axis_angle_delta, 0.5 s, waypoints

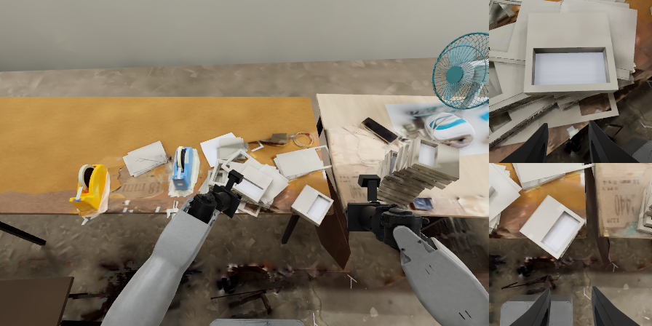R 422 -239 255, 53 0 -85, -1 -100 0, 35. L 534 97 117, 53 -39 -75, -58 -81 1, 34. Base. Head 0 56. Camera 159 61 887, 56 0 -83, 0 -100 0

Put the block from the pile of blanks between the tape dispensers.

right rotation: -0.45 -0.87 -0.21 0.1; gripper: 3.6
left position: 0.0 0.0 0.0; rotation: 0.62 -0.43 0.66 0.1; gripper: 3.5
base: 2.3 0.2 0.0
